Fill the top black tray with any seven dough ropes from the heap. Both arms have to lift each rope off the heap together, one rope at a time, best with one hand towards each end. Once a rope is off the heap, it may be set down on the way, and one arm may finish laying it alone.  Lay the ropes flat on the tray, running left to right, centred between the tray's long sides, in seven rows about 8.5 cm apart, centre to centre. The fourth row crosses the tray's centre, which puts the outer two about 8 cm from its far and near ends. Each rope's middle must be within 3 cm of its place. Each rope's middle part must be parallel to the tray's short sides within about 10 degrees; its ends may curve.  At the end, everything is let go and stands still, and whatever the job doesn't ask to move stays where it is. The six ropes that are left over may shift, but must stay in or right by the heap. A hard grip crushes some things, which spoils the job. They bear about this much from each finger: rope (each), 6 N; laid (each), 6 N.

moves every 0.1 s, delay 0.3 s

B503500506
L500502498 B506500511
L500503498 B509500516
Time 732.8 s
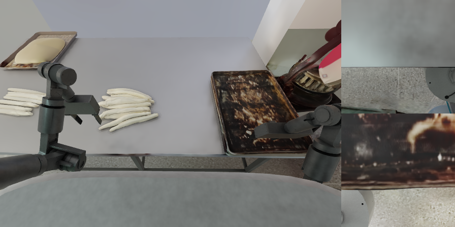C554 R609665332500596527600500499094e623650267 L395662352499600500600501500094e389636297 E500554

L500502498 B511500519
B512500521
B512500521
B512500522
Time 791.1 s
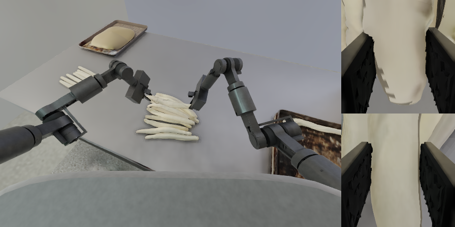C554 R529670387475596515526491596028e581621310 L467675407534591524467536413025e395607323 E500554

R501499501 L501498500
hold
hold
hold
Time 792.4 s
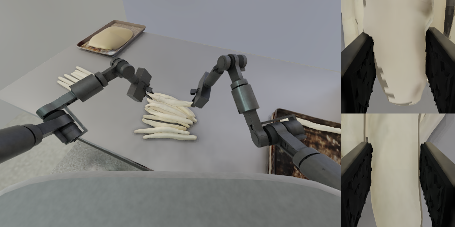C554 R531668388475596516526491596028e583620311 L469672407534591525468536413025e396606324 E500554

B494482489
B494481489
B494481489
B494481489
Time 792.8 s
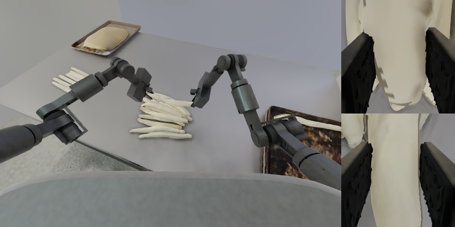C554 R531668388475596516526491596028e583620311 L469672407534591525468536413025e396606324 E500554

B494481489
B494482490
B495482490
B495482489
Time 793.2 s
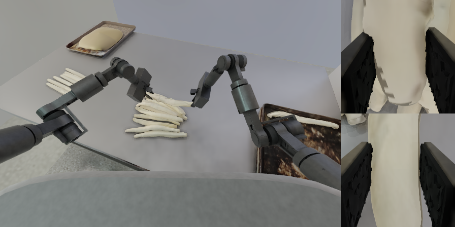C554 R531668388475596516526491596028e583620311 L469672407534591525468536413025e396606324 E500554

B495481489
B495481489
B495481489
B495481489
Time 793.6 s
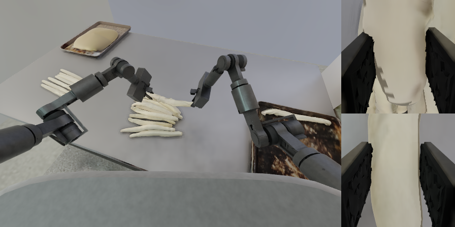C554 R531668388475596516526491596028e583620311 L469672407534591525468536413025e396606324 E500554

B496481489
B496481490
B496481490
B495481490
